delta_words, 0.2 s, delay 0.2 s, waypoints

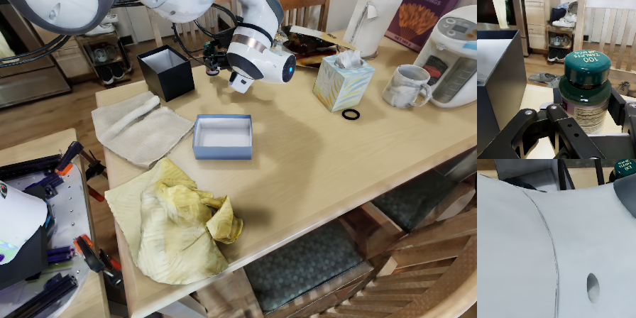R -98 419 790, -66 27 70, 73 0 68, 49. Camera 506, -1 79 62, 100 1 0

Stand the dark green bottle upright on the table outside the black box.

R down 16 near 2 tipright 1 close 40
